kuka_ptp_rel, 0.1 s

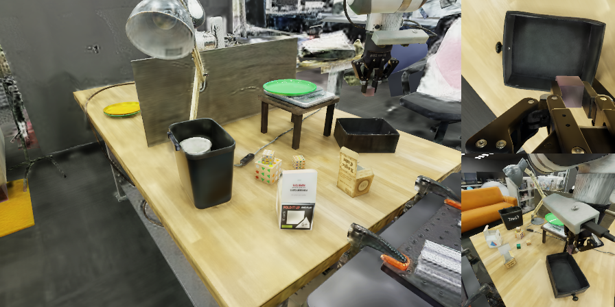R joints -10 21 -24 -122 13 141 -9, 478 -315 193, -1 0 -100, 57 82 0, 25. Camera 18 564 476, 70 -51 -49, -60 -80 -2

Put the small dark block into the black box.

PTP_REL {A1 -0.83, A2 2.02, A3 0.61, A4 0.10, A5 1.62, A6 1.65, A7 -0.69}
GRIP(0.1)
